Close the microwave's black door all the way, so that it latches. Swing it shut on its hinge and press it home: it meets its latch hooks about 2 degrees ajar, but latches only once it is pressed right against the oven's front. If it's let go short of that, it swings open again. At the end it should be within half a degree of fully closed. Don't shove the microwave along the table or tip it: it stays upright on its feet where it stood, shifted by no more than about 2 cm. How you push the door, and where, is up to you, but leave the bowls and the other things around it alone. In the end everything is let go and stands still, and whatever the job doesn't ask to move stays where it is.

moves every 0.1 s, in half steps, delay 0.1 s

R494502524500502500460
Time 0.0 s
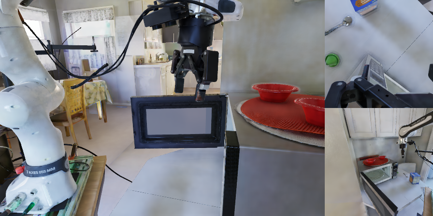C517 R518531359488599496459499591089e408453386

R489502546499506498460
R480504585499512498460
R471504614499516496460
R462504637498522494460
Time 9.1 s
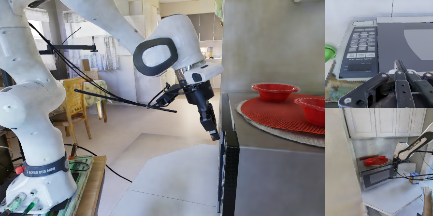C517 R541565378534594492527499596000e415453390

R546504490
R543504489
R542504491
R539504490
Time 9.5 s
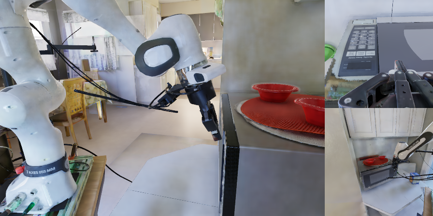C517 R542565378534594492527499596000e416454390

R538504492
R533504493
R529504494
R527502495
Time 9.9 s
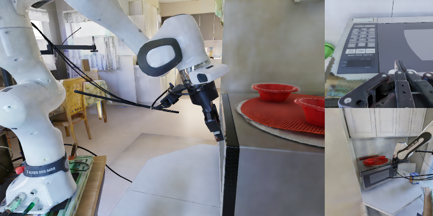C517 R544566378533594492526499597000e418454390

R527500495
R527500495
R527498495
R527498495
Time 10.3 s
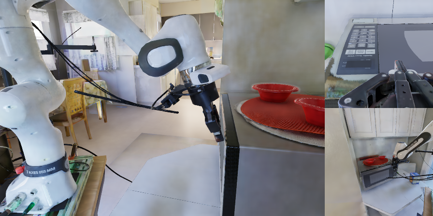C517 R544566378533594492525499597000e418454390

R527498495
R527498495
R527498495
R527498495
R527498495
R504496502497500500540
R481494506497500500540
R445482515497500500540
R410470524497500500540
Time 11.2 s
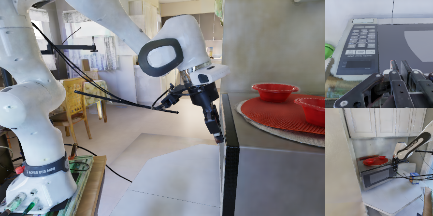C517 R544566378532594492525499597018e417454390

R384450530499500498540
R365434533498502501540
R373428529498502501540
R386428523497502503536
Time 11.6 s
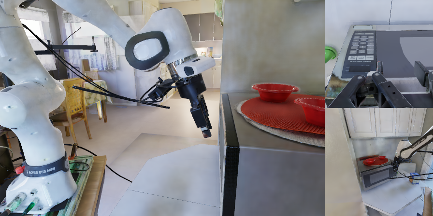C517 R534560381534594493524499597057e405453390

R414452516497502503526
R438478508497504503516
R456498504497504503507
R466508503497504505500
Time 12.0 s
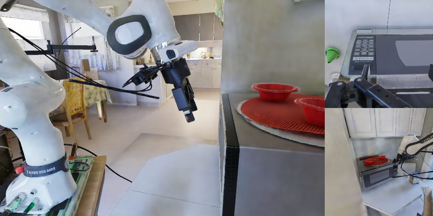C517 R526551383535593493523498597089e391455390

R470510502497504505500
R473508502497504505500
R477504501
R483500499
